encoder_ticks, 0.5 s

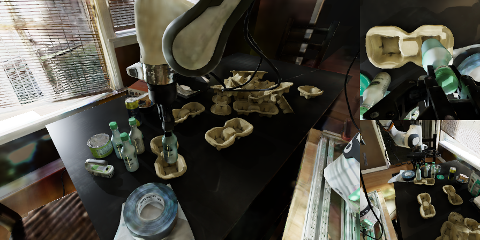R joints 7 12 15 -132 -6 144 -23, 492 197 199, 1 -1 -100, -78 63 -2, 25. Camera 199 506 540, 50 -64 -58, -80 -59 -4
2127,2188,2218,551,1974,3682,1784,25

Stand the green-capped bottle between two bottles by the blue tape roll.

2116,2185,2230,560,1990,3665,1768,0
